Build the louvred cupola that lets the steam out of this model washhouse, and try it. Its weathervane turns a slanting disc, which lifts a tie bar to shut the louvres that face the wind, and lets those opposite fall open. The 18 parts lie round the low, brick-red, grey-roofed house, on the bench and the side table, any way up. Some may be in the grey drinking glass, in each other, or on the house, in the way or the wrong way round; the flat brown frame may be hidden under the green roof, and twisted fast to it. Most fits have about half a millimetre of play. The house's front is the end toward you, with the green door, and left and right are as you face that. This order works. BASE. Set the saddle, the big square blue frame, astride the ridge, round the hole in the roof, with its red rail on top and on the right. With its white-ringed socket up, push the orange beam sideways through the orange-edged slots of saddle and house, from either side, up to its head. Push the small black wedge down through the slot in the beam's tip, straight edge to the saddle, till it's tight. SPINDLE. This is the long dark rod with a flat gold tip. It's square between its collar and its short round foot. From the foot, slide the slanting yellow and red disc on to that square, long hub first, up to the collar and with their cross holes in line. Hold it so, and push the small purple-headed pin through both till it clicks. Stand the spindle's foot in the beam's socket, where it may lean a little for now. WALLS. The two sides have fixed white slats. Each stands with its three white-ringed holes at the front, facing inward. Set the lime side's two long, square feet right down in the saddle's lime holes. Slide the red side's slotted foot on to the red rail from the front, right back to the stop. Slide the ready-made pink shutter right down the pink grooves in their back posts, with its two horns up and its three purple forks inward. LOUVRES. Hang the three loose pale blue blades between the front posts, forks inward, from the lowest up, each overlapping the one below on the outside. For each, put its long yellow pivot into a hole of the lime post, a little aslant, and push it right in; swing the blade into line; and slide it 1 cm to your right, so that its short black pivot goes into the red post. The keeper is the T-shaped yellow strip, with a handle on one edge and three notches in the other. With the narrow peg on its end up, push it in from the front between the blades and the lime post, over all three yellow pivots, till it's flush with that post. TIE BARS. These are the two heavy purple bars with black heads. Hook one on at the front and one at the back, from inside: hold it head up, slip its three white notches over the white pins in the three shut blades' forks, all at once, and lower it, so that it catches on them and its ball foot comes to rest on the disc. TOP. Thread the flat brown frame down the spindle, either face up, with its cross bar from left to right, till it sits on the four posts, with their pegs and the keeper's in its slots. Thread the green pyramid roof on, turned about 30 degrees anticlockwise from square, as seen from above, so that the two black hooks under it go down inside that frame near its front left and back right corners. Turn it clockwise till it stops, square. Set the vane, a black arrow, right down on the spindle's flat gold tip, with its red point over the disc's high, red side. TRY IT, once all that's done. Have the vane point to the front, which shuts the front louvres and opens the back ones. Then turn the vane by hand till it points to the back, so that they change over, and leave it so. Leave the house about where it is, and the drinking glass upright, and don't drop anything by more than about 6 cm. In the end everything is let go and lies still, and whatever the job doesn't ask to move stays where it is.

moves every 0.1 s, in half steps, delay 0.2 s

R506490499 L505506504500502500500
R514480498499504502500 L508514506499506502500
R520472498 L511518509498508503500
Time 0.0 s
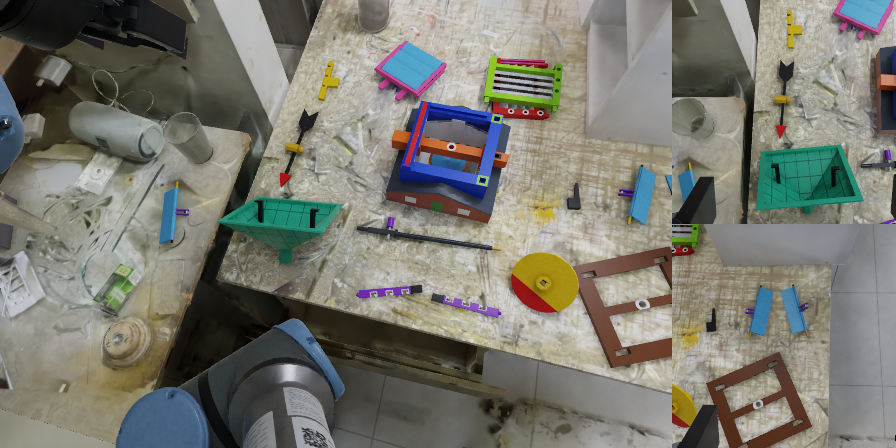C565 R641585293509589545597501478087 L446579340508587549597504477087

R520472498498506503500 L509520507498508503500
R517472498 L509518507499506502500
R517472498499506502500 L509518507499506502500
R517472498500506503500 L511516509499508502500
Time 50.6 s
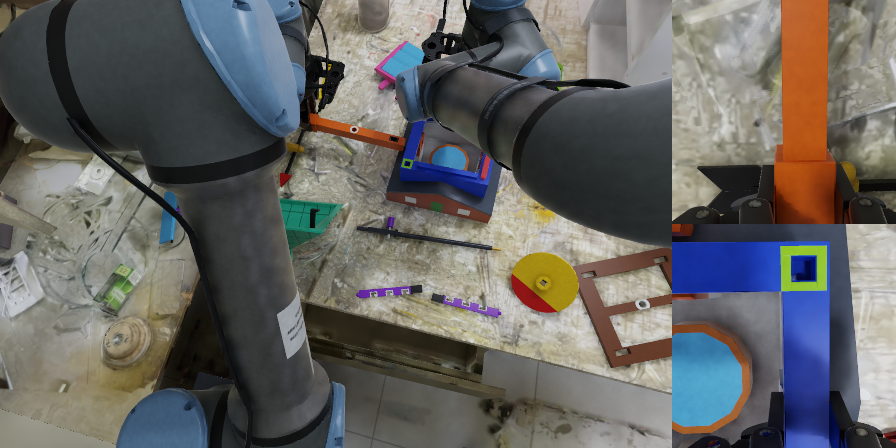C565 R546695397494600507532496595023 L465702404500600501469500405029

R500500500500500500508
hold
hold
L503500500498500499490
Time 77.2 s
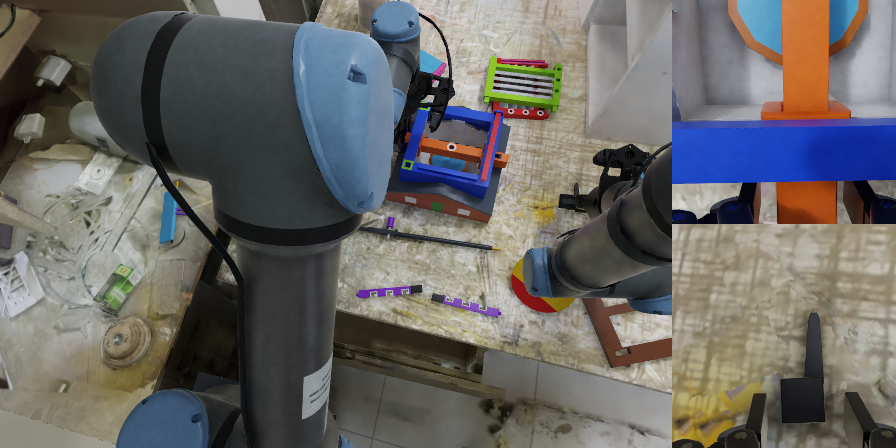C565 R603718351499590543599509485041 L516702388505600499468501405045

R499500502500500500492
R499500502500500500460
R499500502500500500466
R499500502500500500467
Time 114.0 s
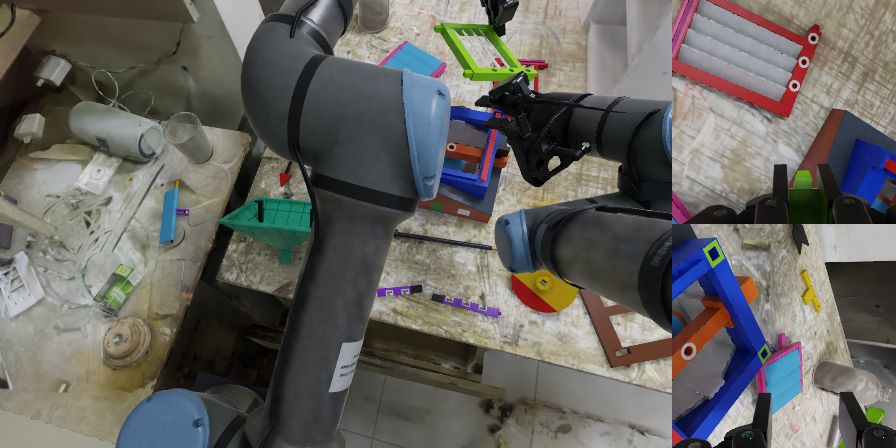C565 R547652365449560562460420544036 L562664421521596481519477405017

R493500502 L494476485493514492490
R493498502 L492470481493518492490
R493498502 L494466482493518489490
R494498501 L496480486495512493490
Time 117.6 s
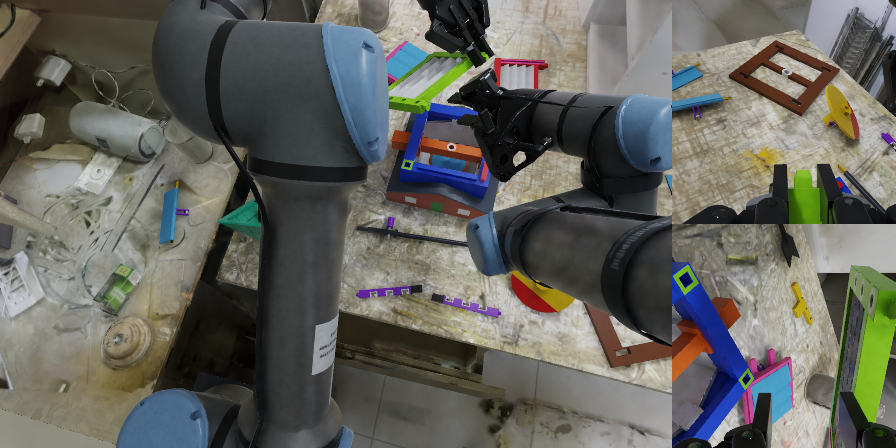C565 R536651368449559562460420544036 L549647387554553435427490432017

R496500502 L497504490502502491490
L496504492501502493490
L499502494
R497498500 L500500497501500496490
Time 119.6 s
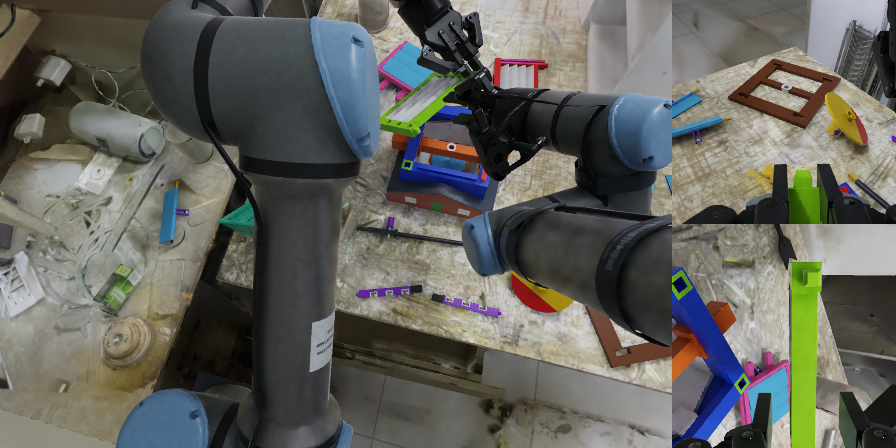C565 R535651368449559562460420544036 L548653383559546433425501434017

hold
L500496500
L500496500
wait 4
R495506506
R491510511
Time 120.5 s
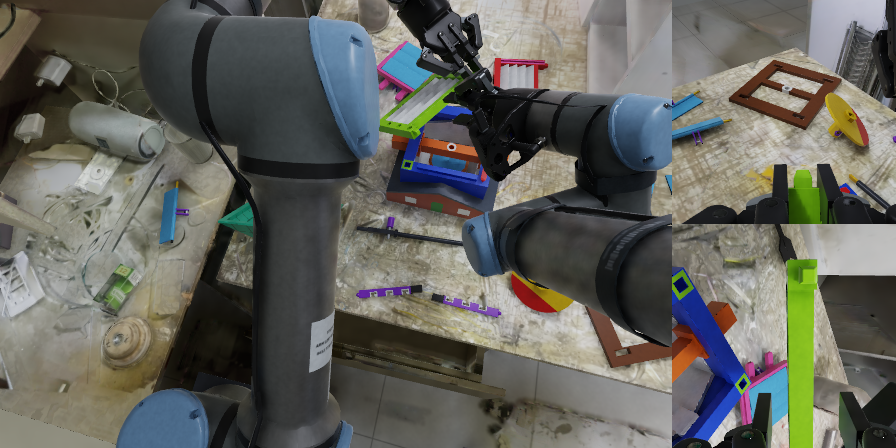C565 R535651368449559562460420544036 L548653383559546433425502434017

R488512516
R487510513
R488510511
R490508510
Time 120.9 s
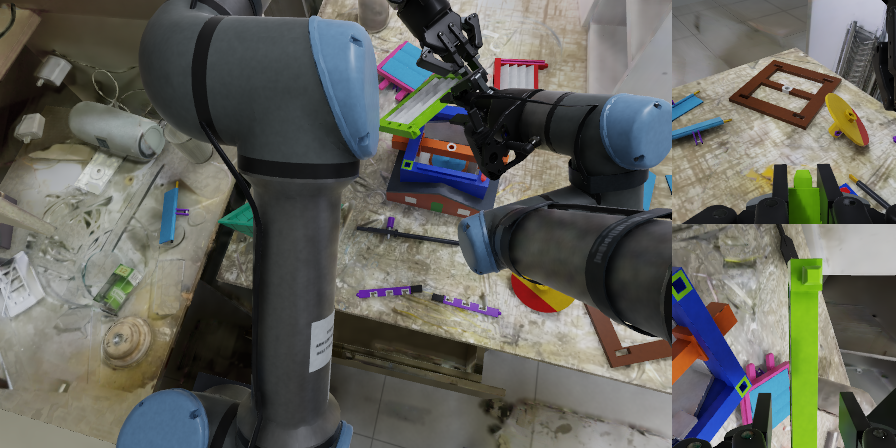C565 R533654370449560562460420544036 L548653383559546434425502434017

R491506511
R491506511
R493506509
R494506508
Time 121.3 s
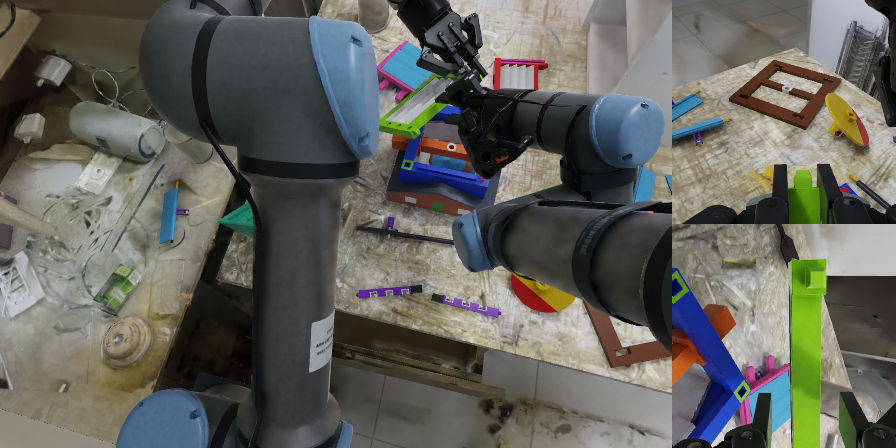C565 R532655372449560562460420544036 L548653383559546434425502434017

R494504508
R494504508
R492502507
R493502505
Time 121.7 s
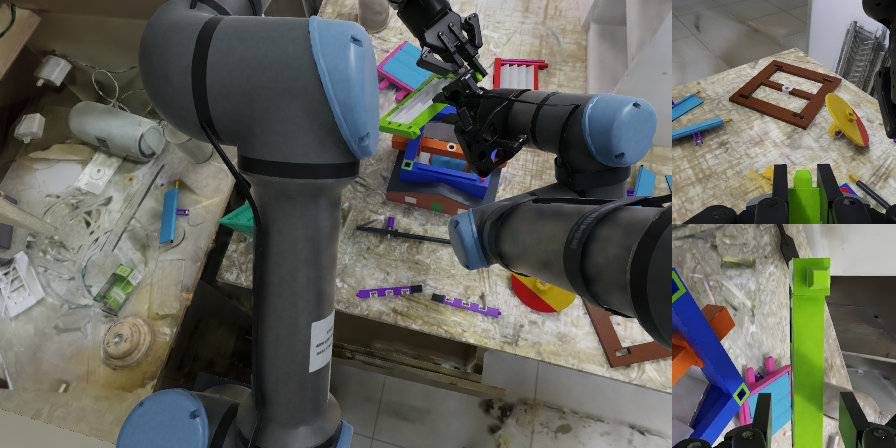C565 R531656373449560562460420544036 L548653383559546434425502434017

R495502506
R496502505
R496502505
R496502505
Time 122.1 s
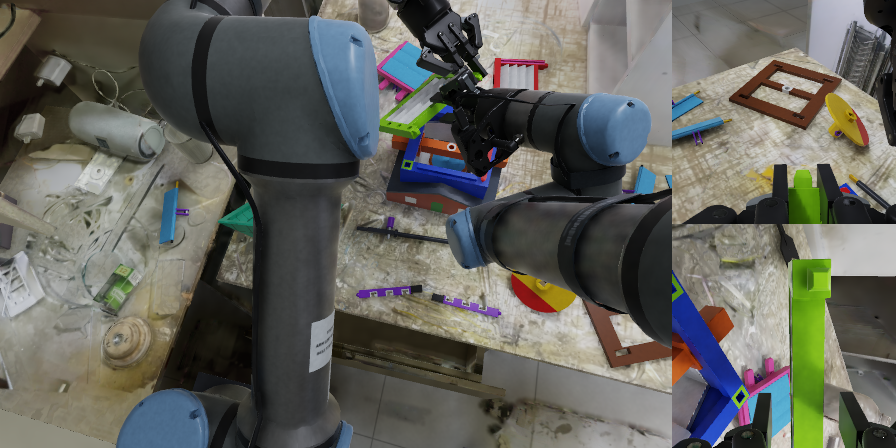C565 R530657374449560562460420544036 L548653383559546434425502434017

R495502506
R495502506
R495502503
R496502505
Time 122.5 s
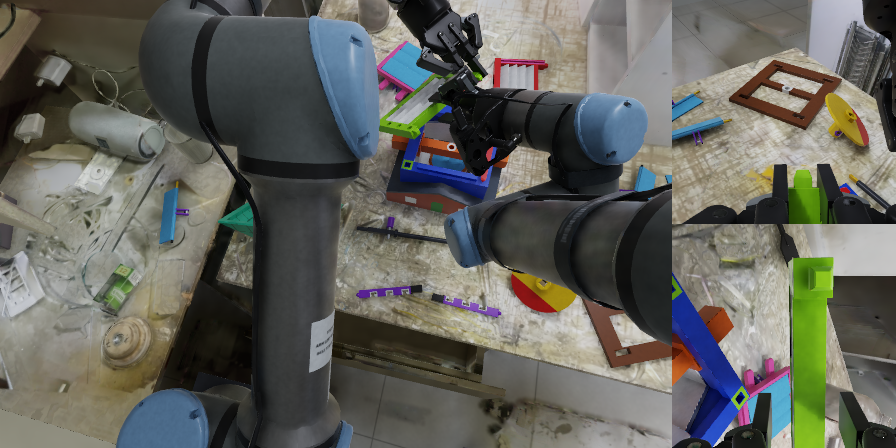C565 R530658374449560562460420544036 L548653383559546434425502434017

R495502503
R496502505
R496500505
R498500503
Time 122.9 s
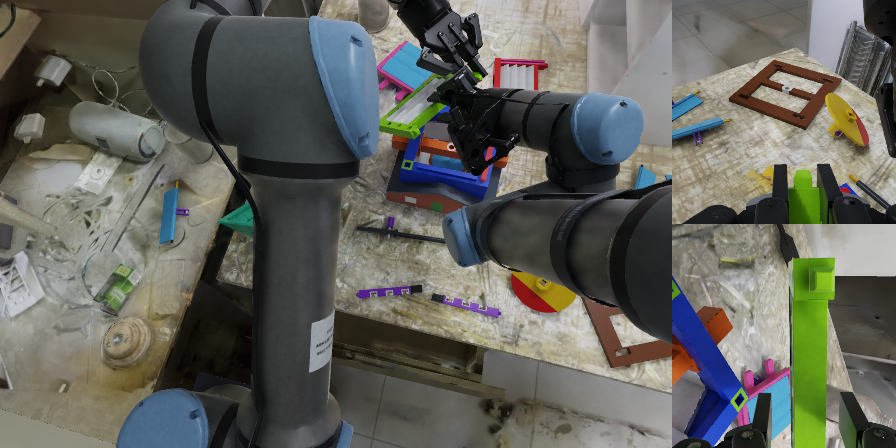C565 R529658375449560562460420544036 L548653383559546434425502434017

R499500502500500500490
R499500502499500502490
R499500502499500502464
R499498502500498500473
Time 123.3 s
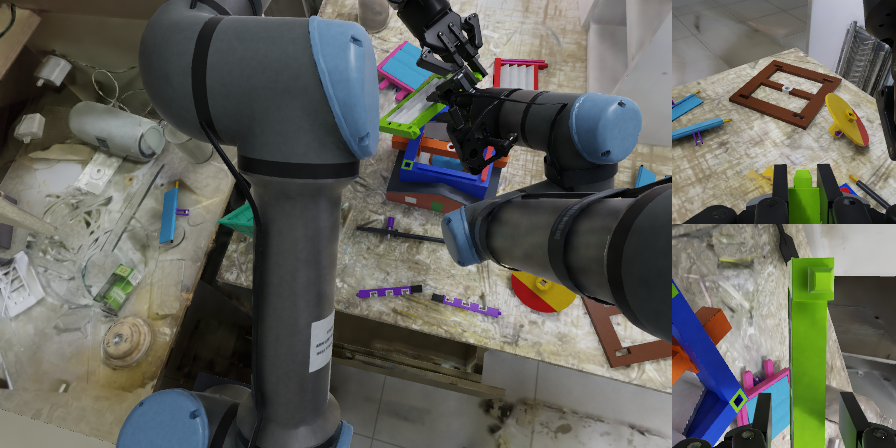C565 R529658375449560562460420544027 L548653383559546434425502434017

R500500500500500500475
R500500500500500500484
R500498500500500500484
R500500500500500500484
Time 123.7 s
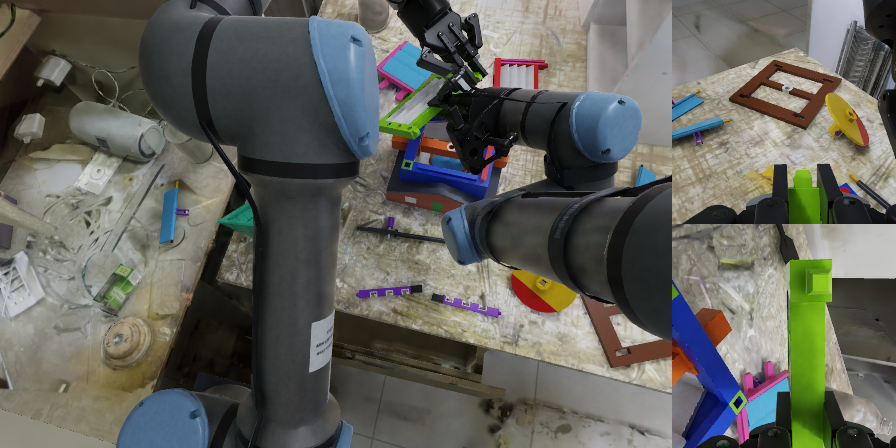C565 R529658375448560561460420545017 L548653383559546434425502434017

hold
hold
hold
L500500500501500498515
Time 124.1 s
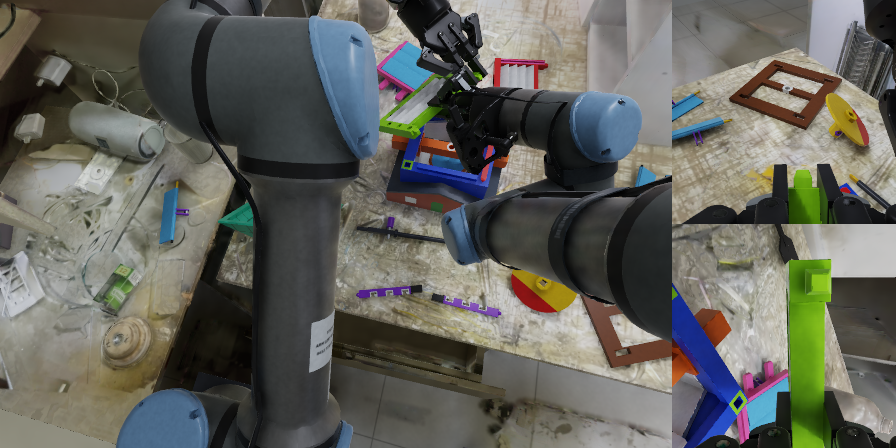C565 R529658375448560561460420545017 L548653383559546434425502434017

L500500500501500498515
L500500500501500498515
L500500500500500500509
hold
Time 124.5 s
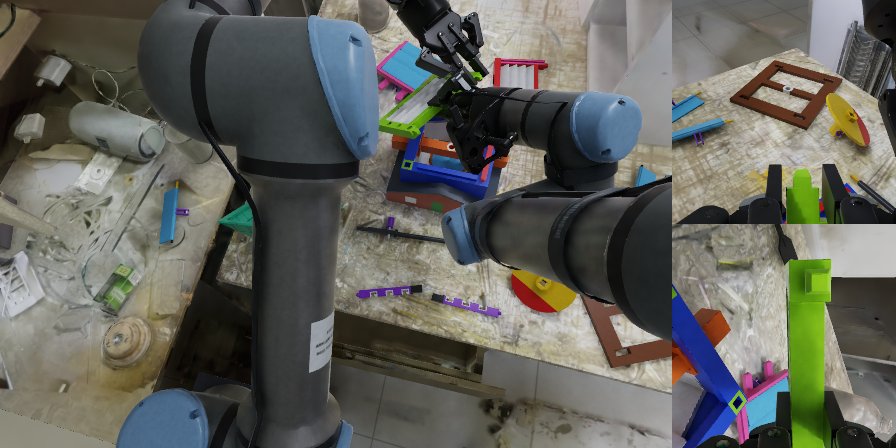C565 R529658375448560561460420544017 L548653383559545434425503434032

hold
L494496508
L488490516
L481488521
L479492519
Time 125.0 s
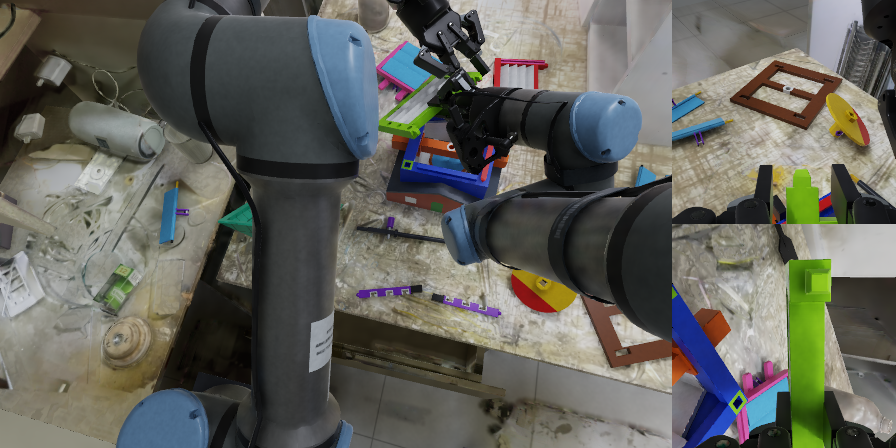C565 R529658375448560561460420545017 L547652384560546434425503434032

L481494518
L478498518506496502500
L476502517512492502500
L480500512512492502500
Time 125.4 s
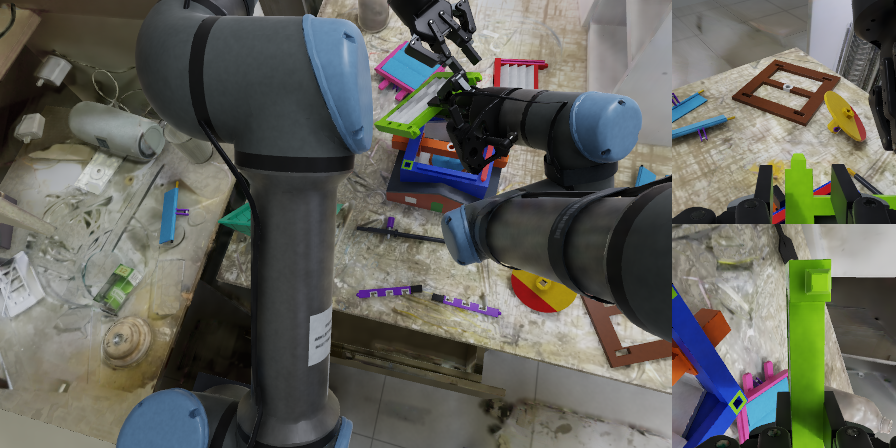C565 R529658375448560561460420545017 L543650388560546435425503434032

L488496511520490498500
L491498511528486500500
R498500503493494492490 L500492513537482499500
R497502508488490486490 L510486513537480499500
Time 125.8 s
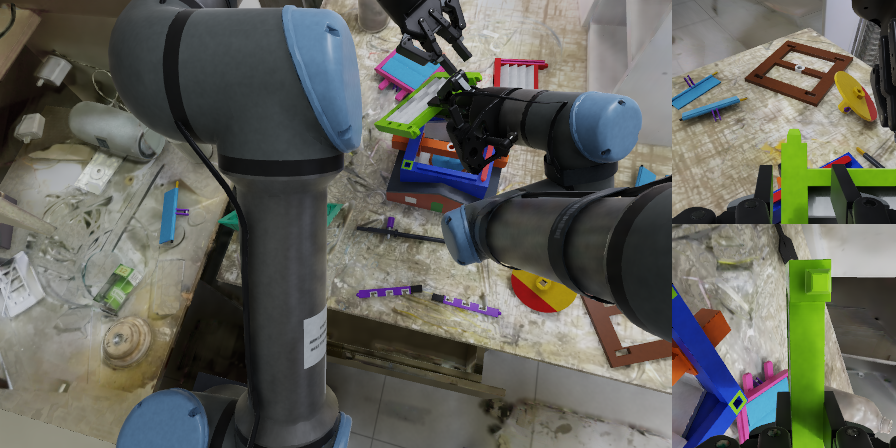C565 R529658375448560561460420545017 L540650390564554445430512430032

R493498512485484478490 L510484513537480499500
R493498512483484473490 L504488511537480499500
R493496509486486476490 L488498508528486500500
R494496508489488481490 L479506507520490498500
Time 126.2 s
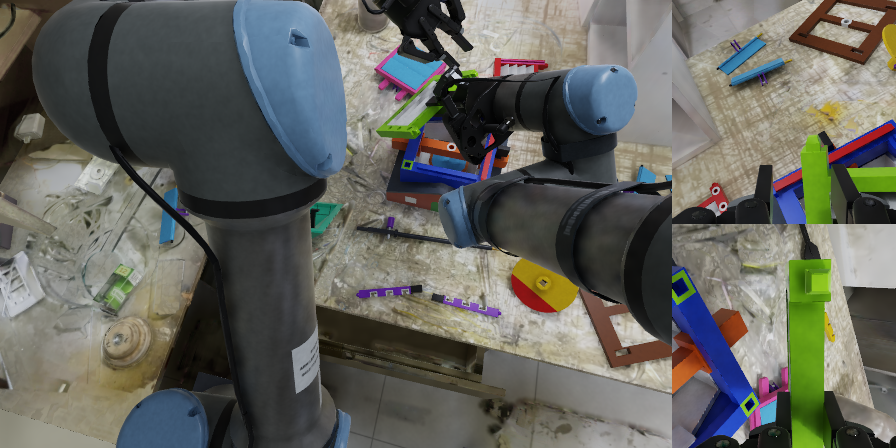C565 R528660377452571551447430548017 L541648393570564468439530427032

R495498506493490487490 L471512505514492498500
R494496508492490488490 L471514505514492498500
R495496503495494491490 L478510503513494500500
R496496505495494491490 L478510503508496499500
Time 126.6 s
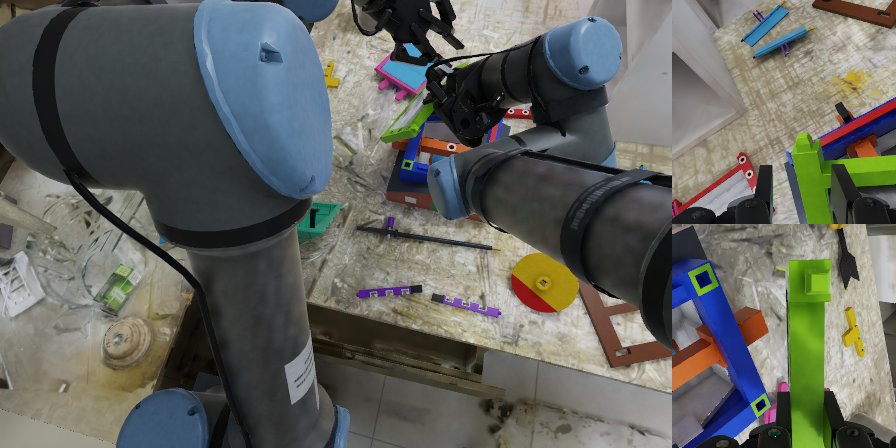C565 R527660378457580543437440549017 L537650394572567480444539427032

R498496503496494492490 L476512501506496499500
R496496505495494493490 L470516502506496499500
R495496503495494493490 L472514500507496501500
R495496506495494491490 L472514500507498501500
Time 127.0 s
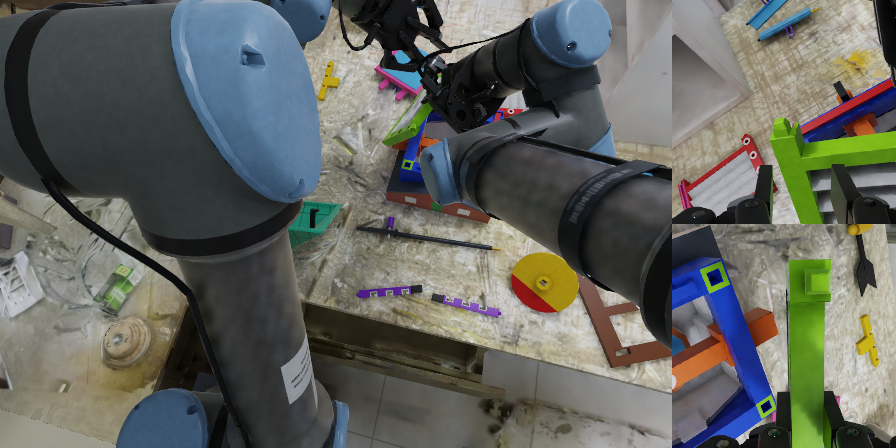C565 R527660378460583538432445549017 L532652394572567486446542427032

R496494505495494491490 L470514502506498499500
R496494505496496492490 L470516502506498499500
R498494503498496496490 L479510501
R496496505497496495490 L480510499504498501500
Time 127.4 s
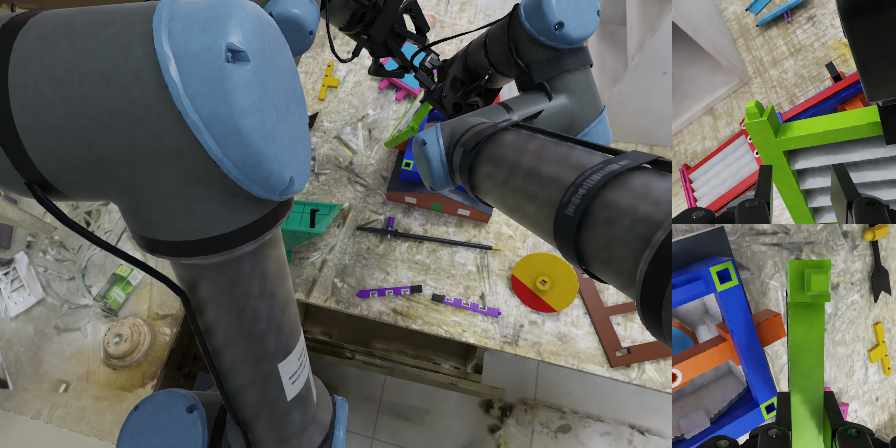C565 R527660379463587533428451548017 L527655394573568489447545428032

R496498505495494493490 L477512500
R496498505495494491490 L472516500504498501500
R496500502496494492490 L472516500
R498500503496496492490 L472516500504498498500
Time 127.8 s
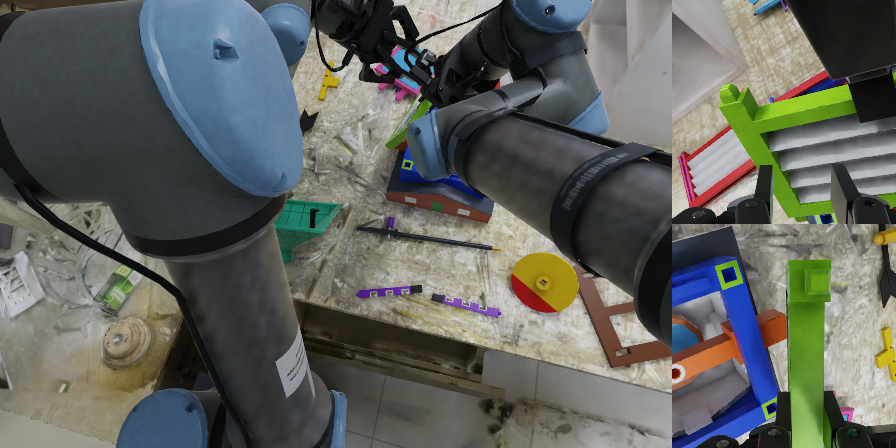C565 R526660380466589530424455547017 L522657395572568492448546428032

R496498505495496493490 L469516501504498498500
R496498505493494492490 L472514500
R495498503495494493490 L477512500503498500500
R498500503495494493490 L477512500
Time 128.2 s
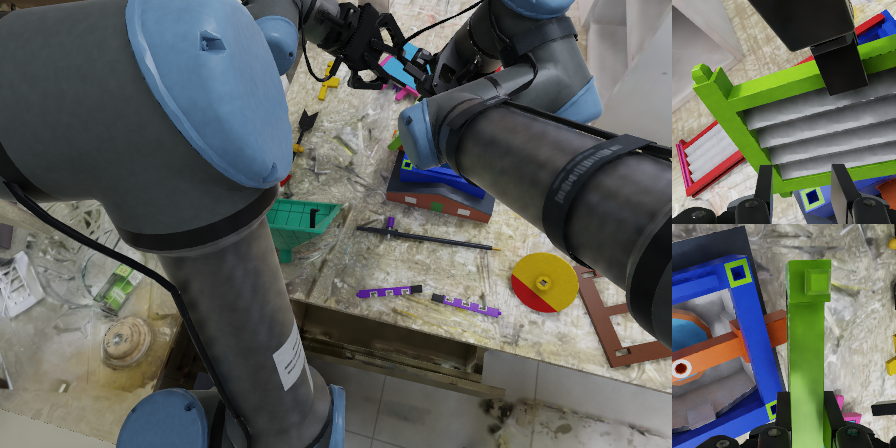C565 R526660380470592526421461547017 L517660395573568494449549429032

R498500503495496493490 L474514500504498501500
R496500505496496492490 L472514500
R496500505496494492490 L473516499
R496500505495494491490 L472516500503500500500
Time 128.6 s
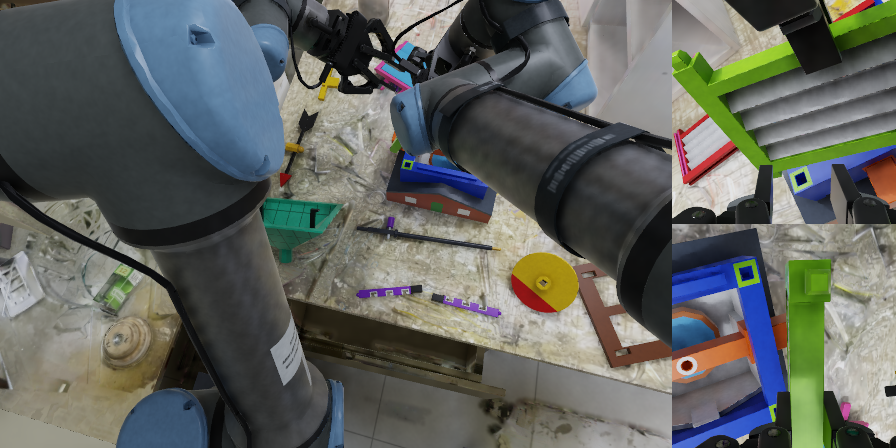C565 R526660380473594522418466546017 L512662395573568496450550429032

R496500505493494492490 L472518500
R495500503493494492490 L472518500503498500500
R498500503497496495490 L478516498
R498498503496496492490 L481516498
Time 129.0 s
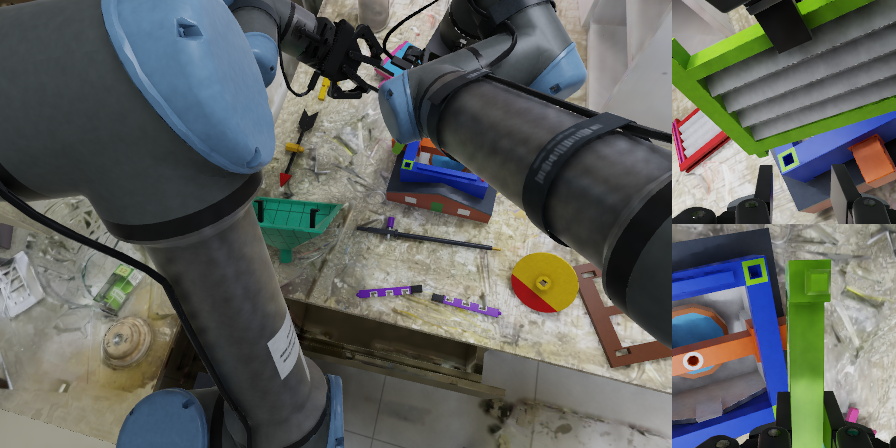C565 R525660381477596517415472544017 L507664395573568498450551430032

R496500505495494491490 L483512499
R495500503493492489490 L480514499502500501500
R496500505493494492490 L481516498
R498498503495494493490 L483514499
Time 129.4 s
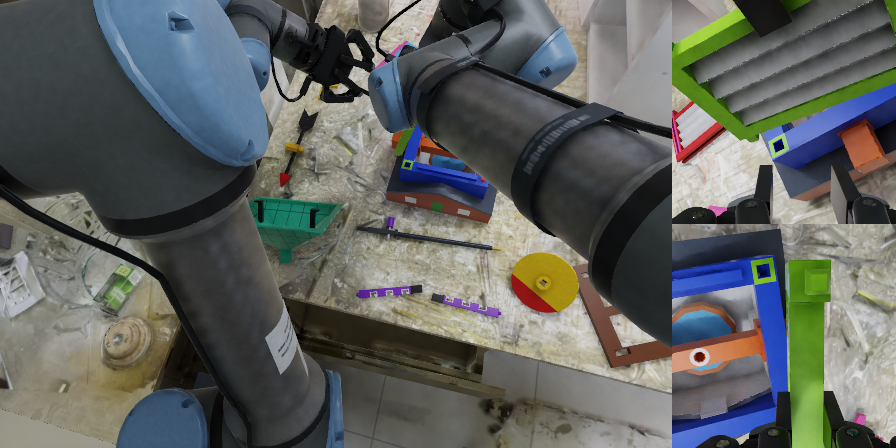C565 R525661382482598513412478541017 L504666395573568499450551430032

R496498505495496493490 L486512499501498498500
R496500502497496495490 L487512497
R496500502497496495490 L491510498
R496502505493492489490 L496506499
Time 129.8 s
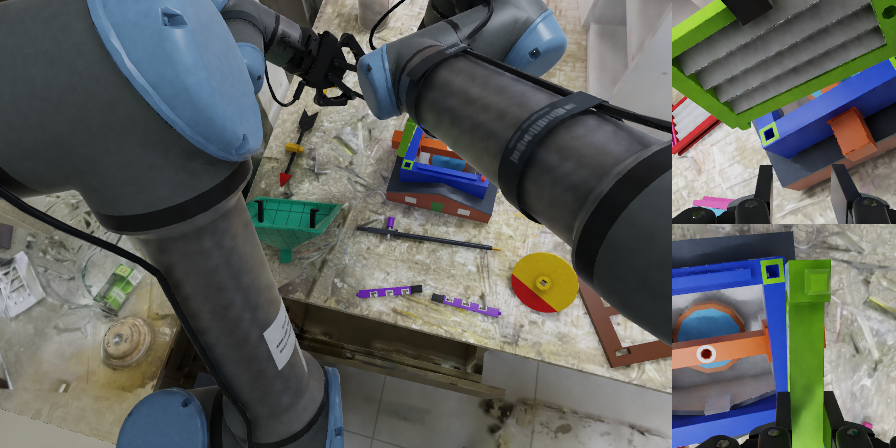C565 R525660382486599510410484540017 L501668395573568500451552430032

R494500508490490484490 L498506499
R494502508488488483490 L500504497
R496500505493492489490 L500504497
R498504503497496495490
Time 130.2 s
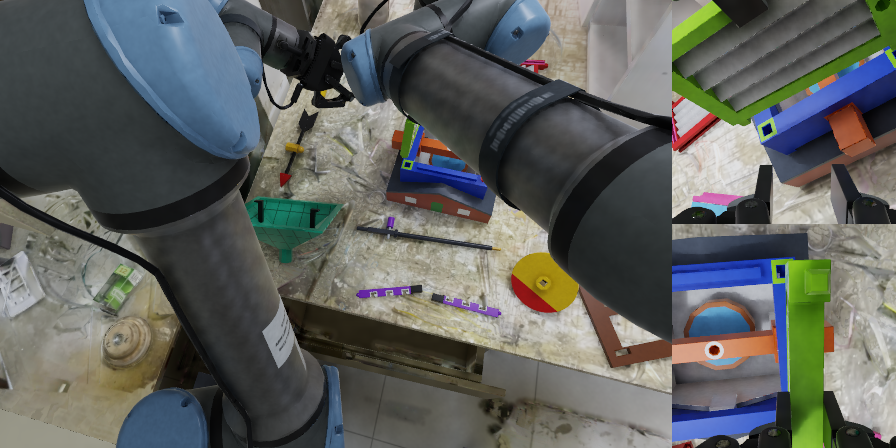C565 R524661383494600504407493536017 L500669395573568501451553430032

R498504503498498496490
R498506503
R498506503498496496490
R497506500
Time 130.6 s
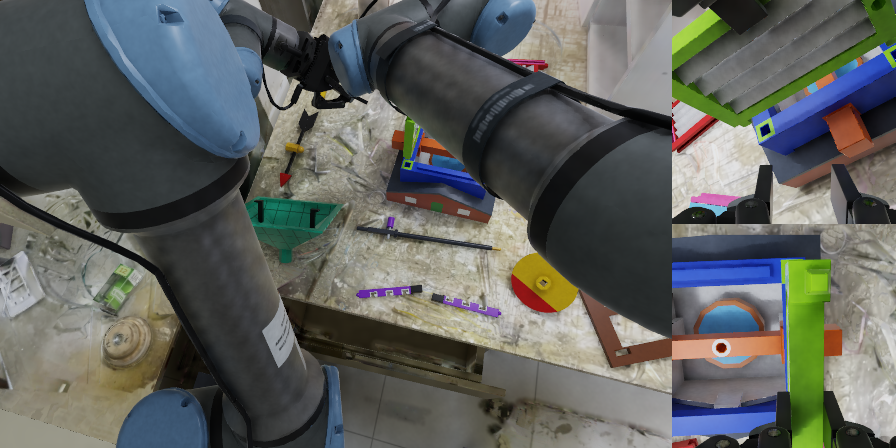C565 R524662384498600501406497534017 L500669395573568500451552430032

R497504500498498496490
R497504500
R499504502
R499504502
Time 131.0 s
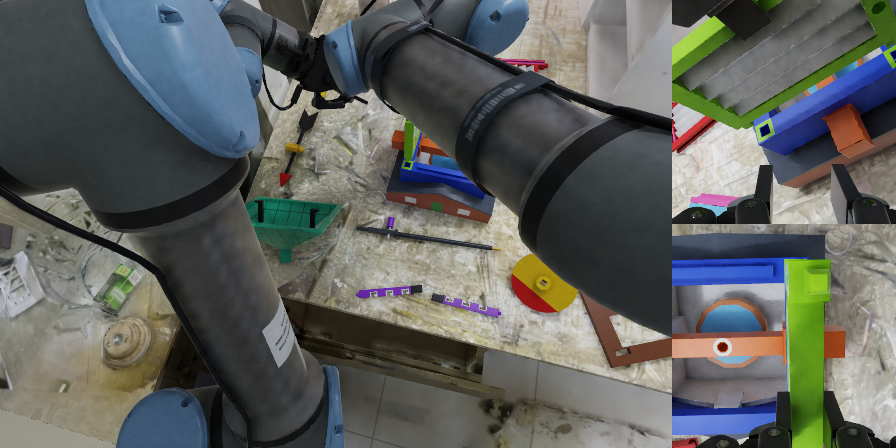C565 R524663384500600500405500533017 L500669395573568500451552430032

R499504502
R499506502
R499506502
R500506500
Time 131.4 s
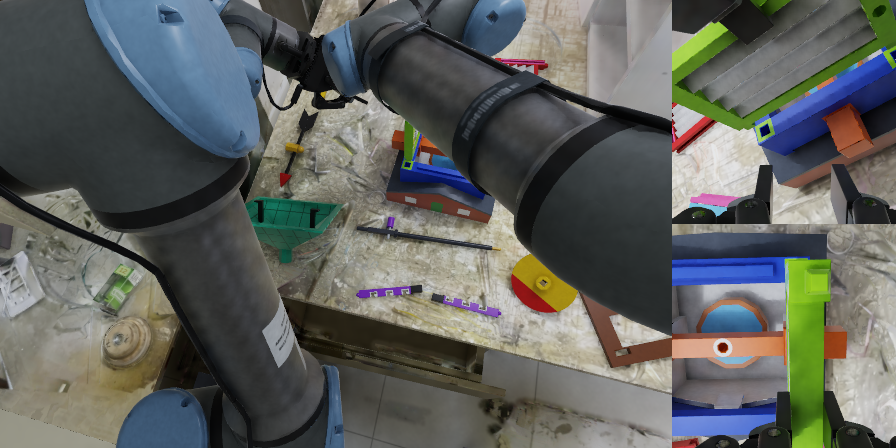C565 R524664384500600500405499533017 L500669395573568500451552430032

R500506500
R500504500
hold
hold
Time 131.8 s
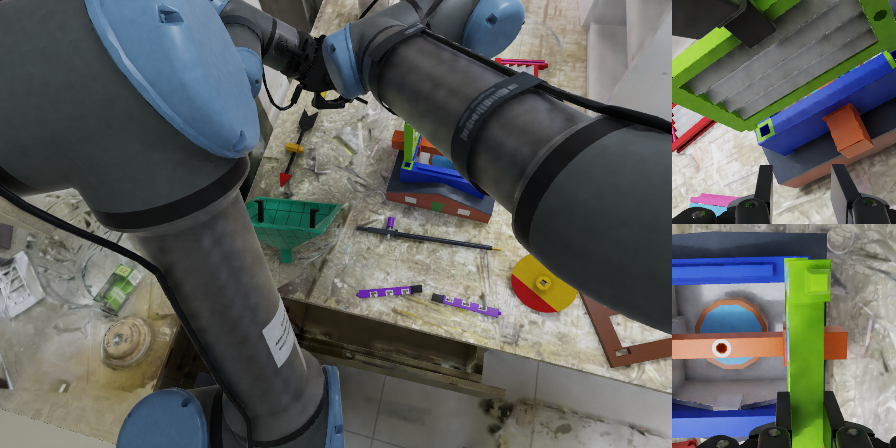C565 R523665384500600500405499533017 L500669395573568500451552430032

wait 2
R498504499
R498506499
R498506499
R498504499
R498506499499500502490
R498506499
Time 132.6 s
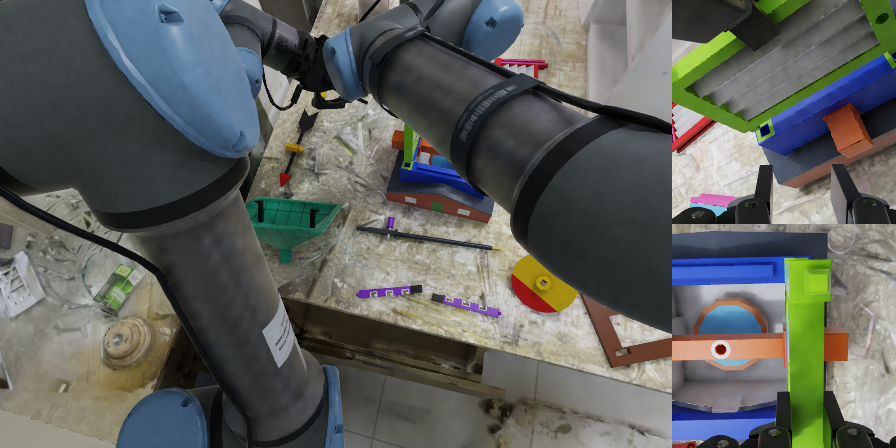C565 R523665384500600500405499532017 L500669395573568500451552430032

R498506499
R500504500
R500506500
R500504500
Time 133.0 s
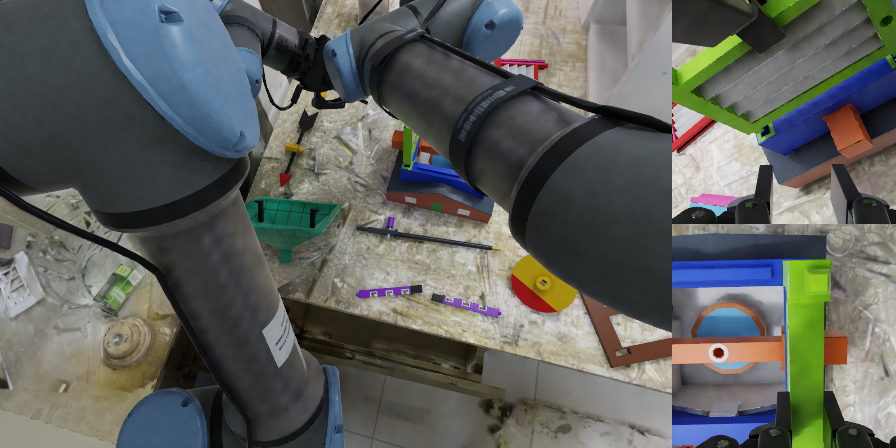C565 R523666384499600500405499532017 L500669395573568500451552430032

R500504500
R500506500
R500506500
R500506500
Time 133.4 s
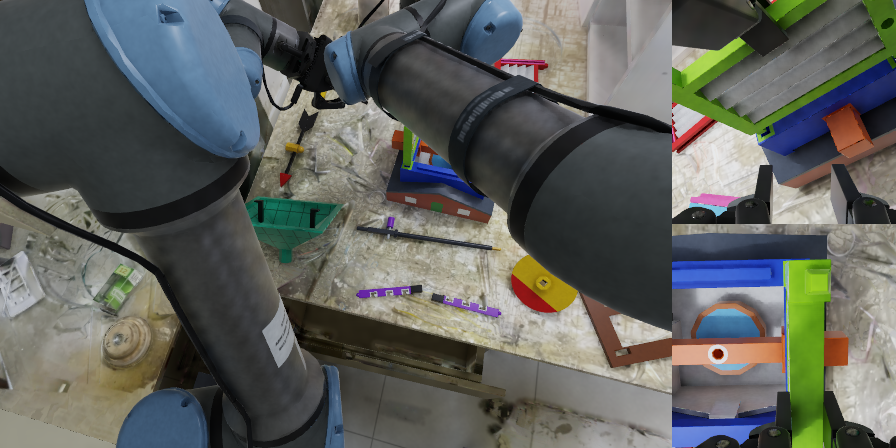C565 R523667384499600500405499532017 L500669395573568500451552430032

R500506500
R500506500
R500506500
R500506500
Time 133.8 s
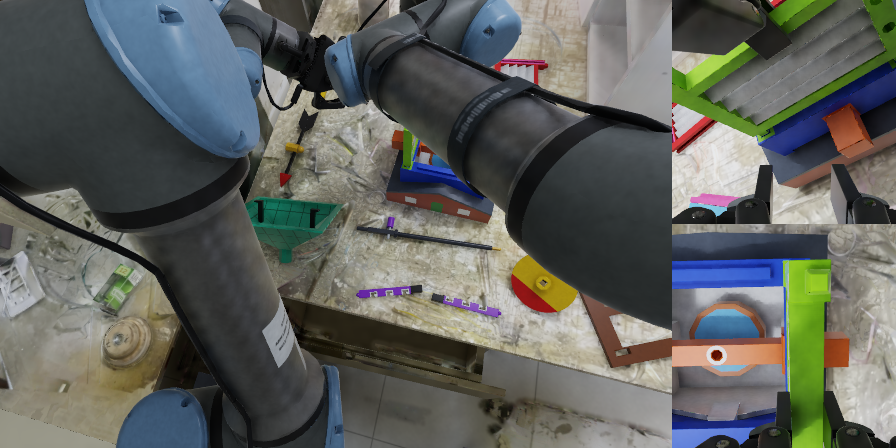C565 R523668384499600500405499532017 L500669395573568500451552430032

R500506500
R500506500
R500506500
R500506500
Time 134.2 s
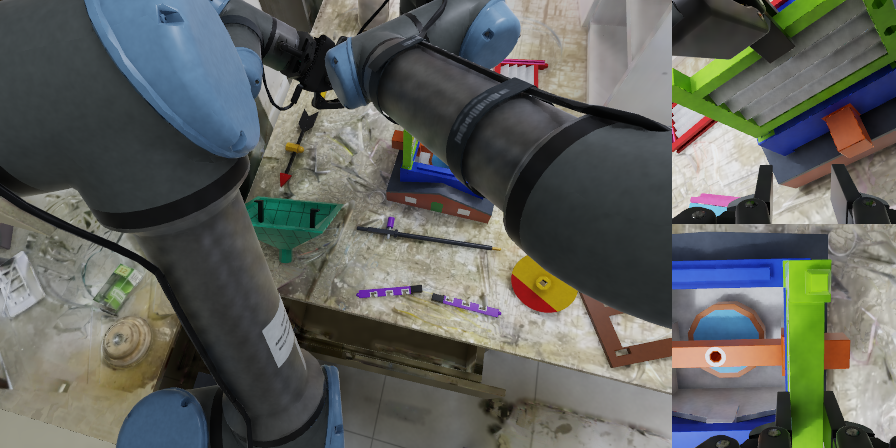C565 R523669384499600500405499532017 L500669395573568500451552430032

R500504500
R500504500
R500504500
R500504500
